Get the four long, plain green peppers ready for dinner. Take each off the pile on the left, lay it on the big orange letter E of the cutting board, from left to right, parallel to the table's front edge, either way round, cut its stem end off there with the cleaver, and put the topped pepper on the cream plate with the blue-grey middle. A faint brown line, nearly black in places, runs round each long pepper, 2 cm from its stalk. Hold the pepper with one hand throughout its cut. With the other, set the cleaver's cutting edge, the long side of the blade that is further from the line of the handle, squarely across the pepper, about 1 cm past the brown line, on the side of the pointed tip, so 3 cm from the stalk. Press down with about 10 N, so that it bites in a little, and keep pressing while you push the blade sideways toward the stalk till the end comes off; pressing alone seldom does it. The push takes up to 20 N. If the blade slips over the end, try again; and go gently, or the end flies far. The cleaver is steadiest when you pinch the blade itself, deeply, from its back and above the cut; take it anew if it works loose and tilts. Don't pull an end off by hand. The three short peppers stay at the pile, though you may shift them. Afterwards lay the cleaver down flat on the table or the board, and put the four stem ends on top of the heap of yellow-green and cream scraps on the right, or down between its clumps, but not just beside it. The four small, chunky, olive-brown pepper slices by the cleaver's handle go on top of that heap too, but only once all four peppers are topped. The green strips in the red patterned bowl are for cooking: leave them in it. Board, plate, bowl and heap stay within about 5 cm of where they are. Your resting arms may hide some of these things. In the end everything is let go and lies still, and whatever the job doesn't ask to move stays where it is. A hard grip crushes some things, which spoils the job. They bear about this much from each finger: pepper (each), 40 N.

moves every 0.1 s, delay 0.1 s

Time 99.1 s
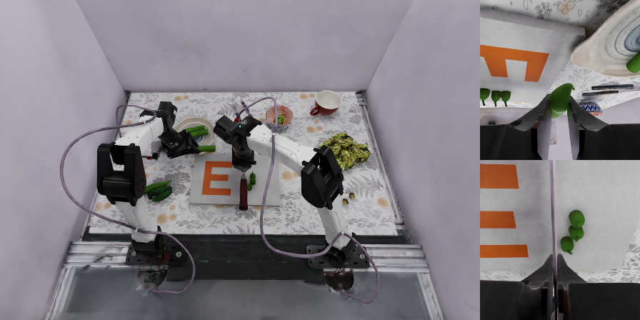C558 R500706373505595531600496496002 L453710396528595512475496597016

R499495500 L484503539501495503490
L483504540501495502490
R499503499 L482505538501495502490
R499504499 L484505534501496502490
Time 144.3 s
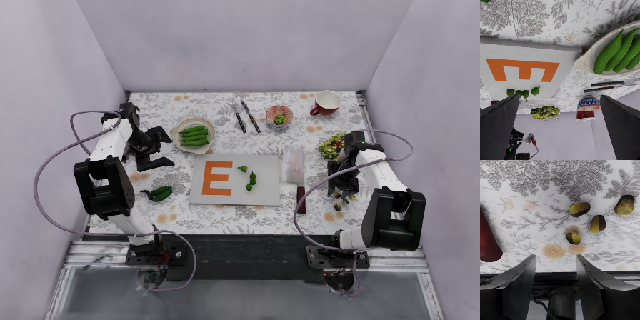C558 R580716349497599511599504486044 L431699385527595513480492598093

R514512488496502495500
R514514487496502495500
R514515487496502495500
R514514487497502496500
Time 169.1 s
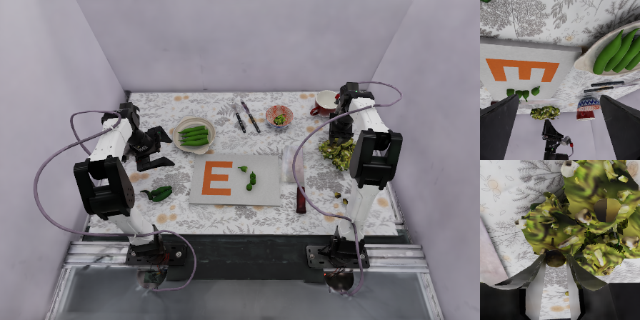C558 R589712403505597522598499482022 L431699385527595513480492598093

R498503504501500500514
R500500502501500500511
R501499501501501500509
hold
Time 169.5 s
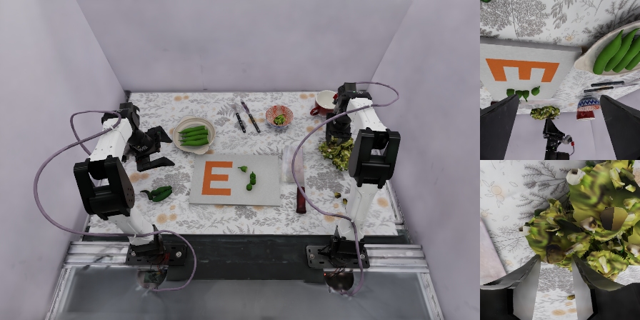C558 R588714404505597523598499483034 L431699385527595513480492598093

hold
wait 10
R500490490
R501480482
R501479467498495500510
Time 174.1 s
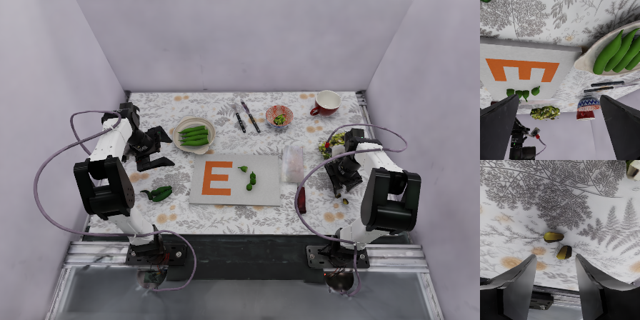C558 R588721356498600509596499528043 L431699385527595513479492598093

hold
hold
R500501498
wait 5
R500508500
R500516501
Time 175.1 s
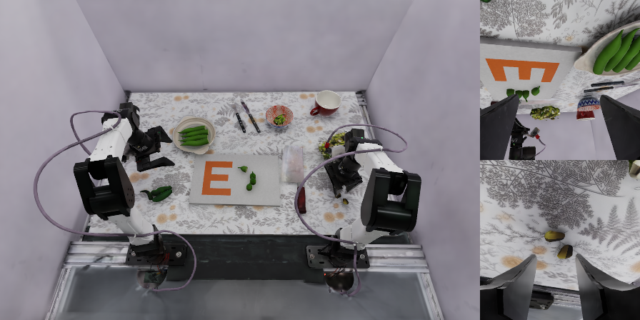C558 R588721355498600508596500528043 L431699385527595513479492598093

R499523503
R500526507
R500522509
R500515510
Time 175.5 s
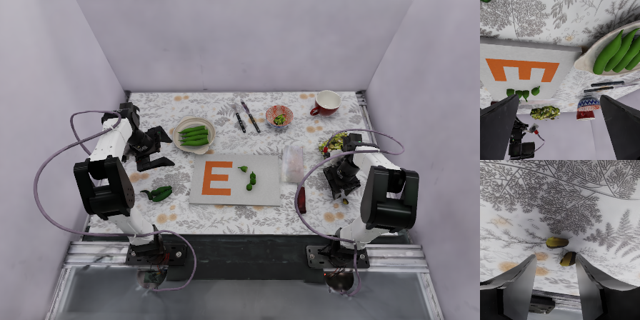C558 R588727354497600506596501528043 L431699385527595513479492598093

R500508511
R500505509
R500505507
R499505505
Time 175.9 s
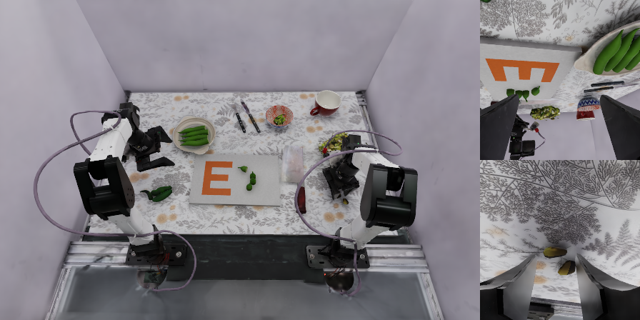C558 R588729355498600508596500528043 L431699385527595513479492598093

R499505505
R499504504
R500503503500500499494
R500501502500501499494
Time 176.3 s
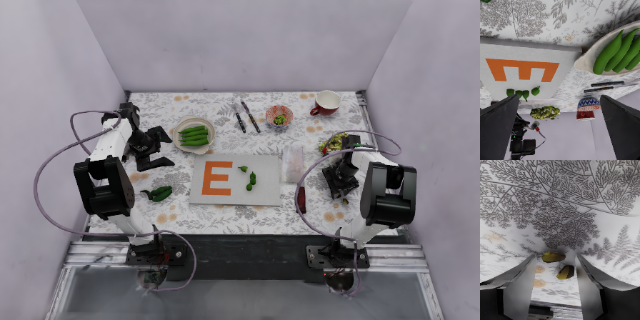C558 R588730356498600508596500528043 L431699385527595513479492598093

R500500501500501499488
R499500500500500500488
R499500500500500500488
R498500499499500501488
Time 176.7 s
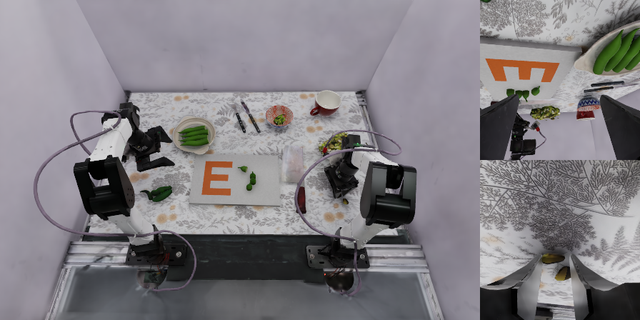C558 R588730356499600509596499528028 L431699385527595513479492598093

R498500499499500501488
R498500499499500501488
R498500499499499501488
R498500499499499501494
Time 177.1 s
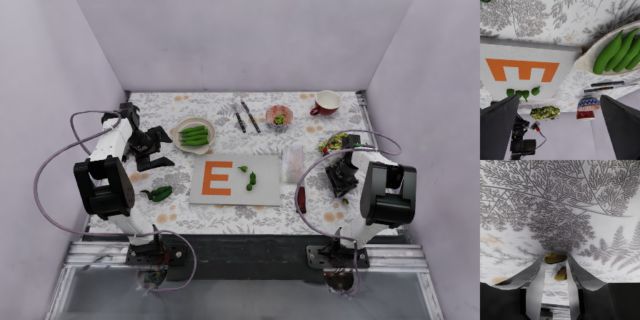C558 R589730356499600509596498527022 L431699385527595513479492598093

R498500499499499501494
R498491499499500501494
R498482499499500501504
R498473500
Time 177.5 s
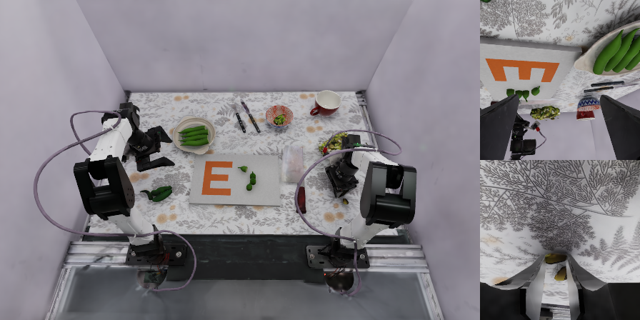C558 R588730356499600508596499527022 L431699385527595513479492598093

R501466503
R502471505503500499500
R502477504504500498500
R502484502503500498500
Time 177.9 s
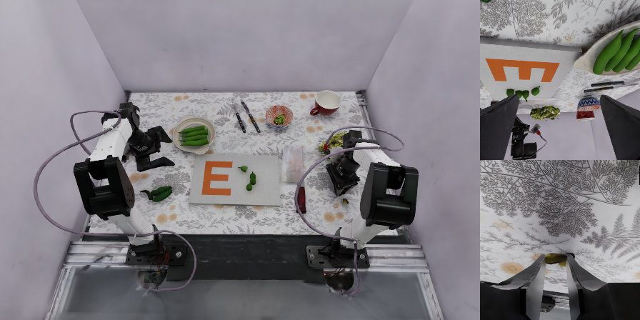C558 R587725356497600506596502527022 L431699385527595513479492598093

R503487503504500498500
R503488505504500498500
R504488507505500498500
R504489507505500498500
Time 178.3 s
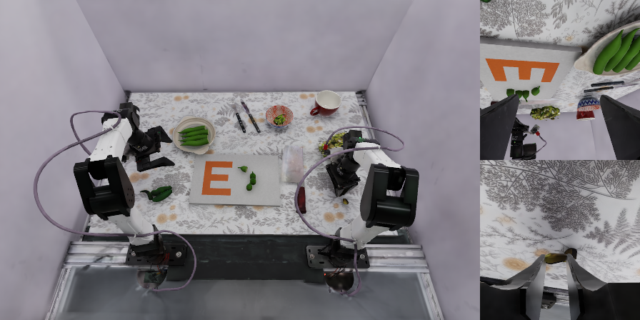C558 R587723355497600505596502528022 L431699385527595513479492598093

R504492506504500498500
R503497503
R503500500
R502501499
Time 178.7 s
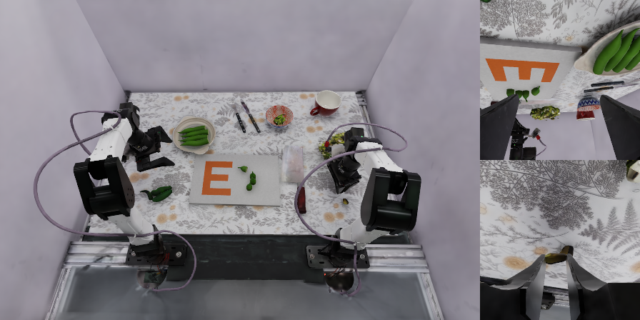C558 R587721356497600509596500528022 L431699385527595513479492598093

R502501500
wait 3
R506486507501505500500
R510471515503510500500
R518464528504515501500
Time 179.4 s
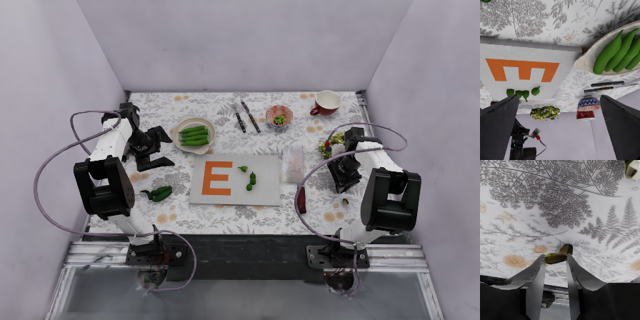C558 R588719357498600509596499527022 L431699385527595513479492598093

R524466533504519501500
R526482532501519502500
R524495530499517503500
R519502524498514503500
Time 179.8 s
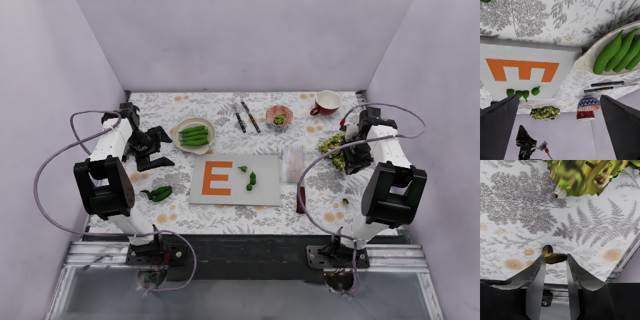C558 R596707370501598518599497511022 L431699385527595513479492598093

R520502527500513502500
R521501531501513502500
R520500530502513502500
R522502532502513502500
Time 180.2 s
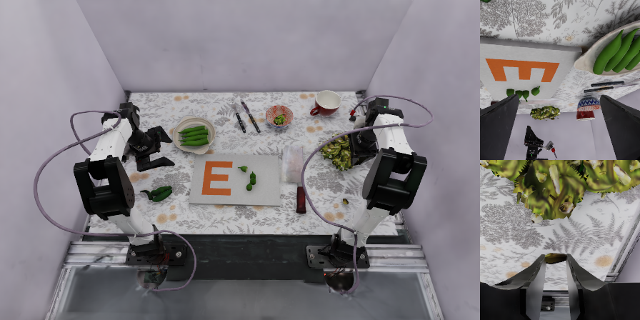C558 R603706379503598519600497500022 L431699385527595513479492598093

R523503531502514502500
R521502531502513502500
R520506528502512502500
R516509522500510502500
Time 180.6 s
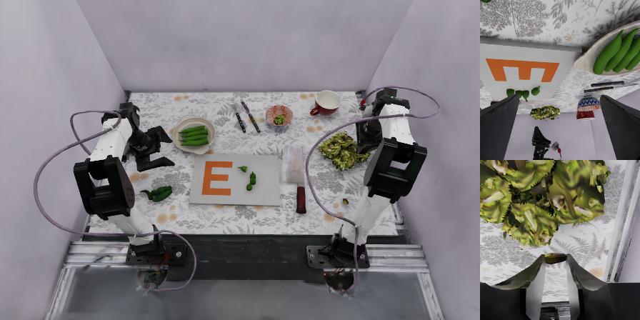C558 R610706390505597523599498488022 L431699385527595513479492598093

R514510518500509502500
R510510512500507502500
R508512508499505502500
R507512507499504501500
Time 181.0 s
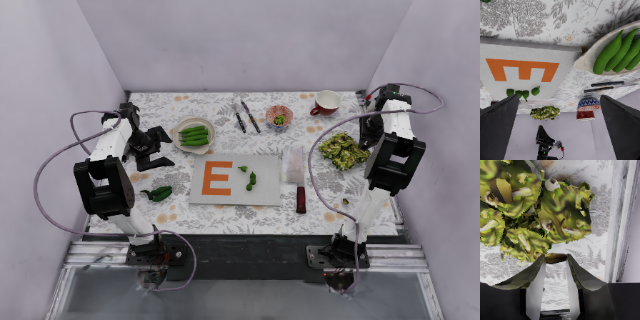C558 R614707395505597523598499482022 L431699385527595513479492598093

R508513508500503501500
R506512506
R507512506
R507512507
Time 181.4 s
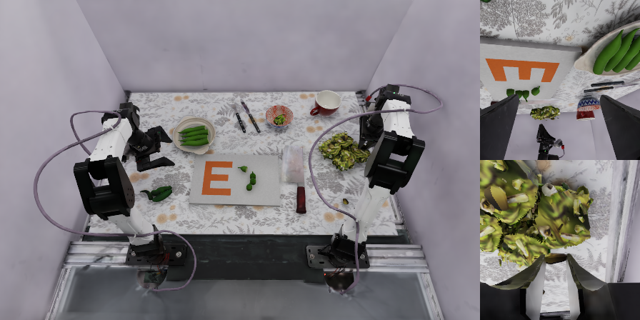C558 R614709396505597522598499481022 L431699385527595513479492598093

R507514509
R508515509
R507513509
R506510507
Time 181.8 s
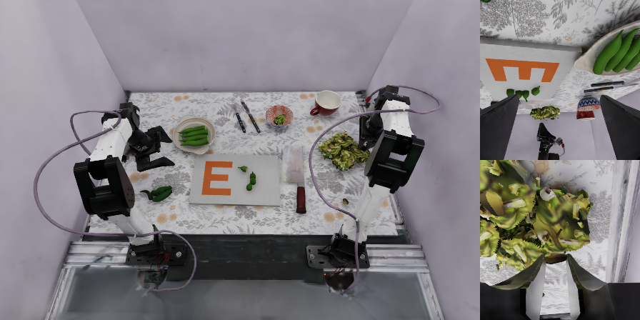C558 R615711397505597522598499481022 L431699385527595513479492598093

R506508506
R505507506
R505507505
R505507505
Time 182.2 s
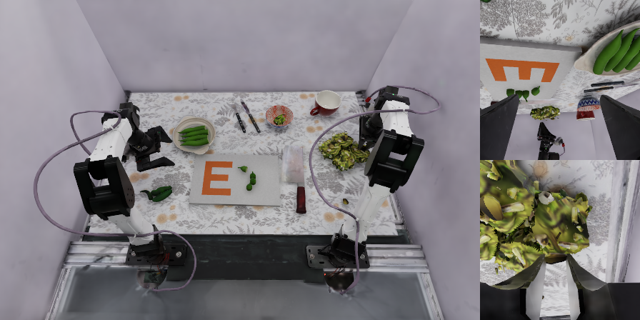C558 R615712397505597522598499480022 L431699385527595513479492598093

R504506504
R502505503500501501514
R501502502500500500511
R500500501500500500509
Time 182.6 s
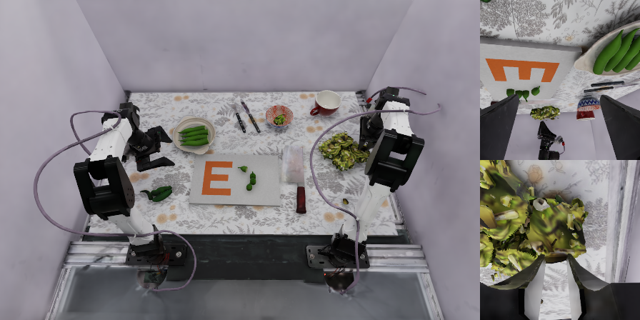C558 R617714398505597522598499479029 L431699385527595513479492598093

R500498501
R500497501
R500497501
R499498500
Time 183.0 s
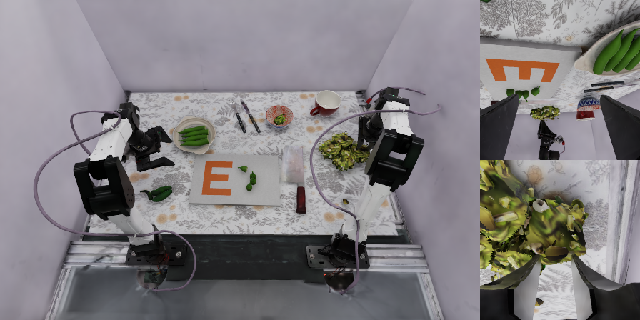C558 R617714398505597522598499479033 L431699385527595513479492598093

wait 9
R496490491
R492479482
R487479469498503501511
R483480457497506501511
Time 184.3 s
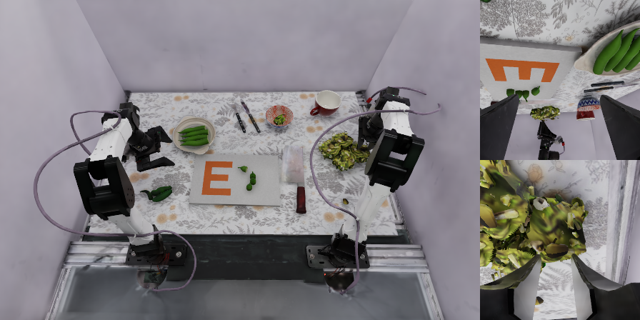C558 R616713397505597522598499479035 L431699385527595513479492598093

R483485457497507501508
R483494456496508501500
R483502457495509501500
R483507455494510501500
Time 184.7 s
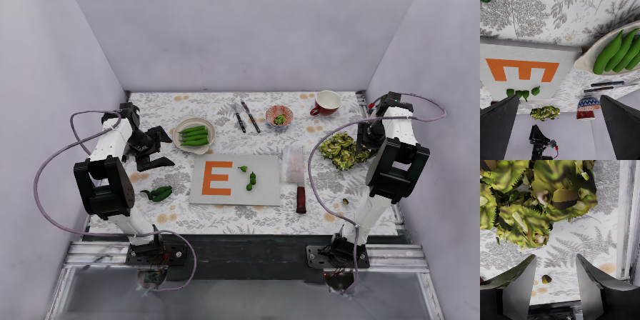C558 R610708384505598519596501472044 L431699385527595513479492598093

R484506457496511501500
R484505460497511500500
R484505461498510499500
R484507461497510499500
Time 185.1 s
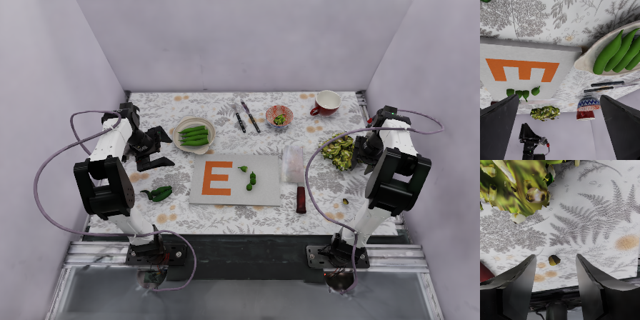C558 R604711370503599512593501463044 L431699385527595513479492598093

R485510462497510499500
R485511465496509500500
R489509474497507500500
R491510480498505499500
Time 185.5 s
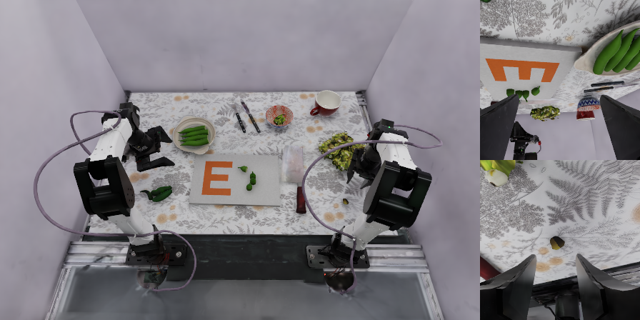C558 R599714358503600508589501454044 L431699385527595513479492598093

R493512485
R494513485
R496509490
R497508493
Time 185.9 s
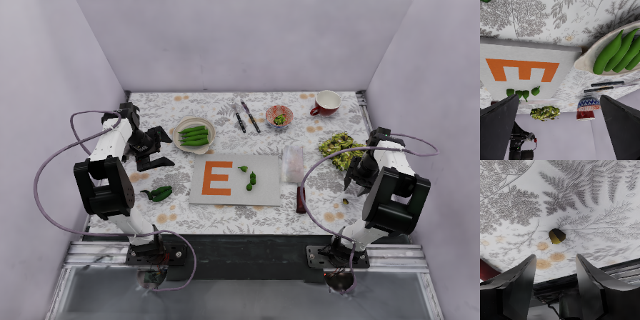C558 R596717353503600506587500450044 L431699385527595513479492598093

R498508495
R497509493
R497509493
R497508493
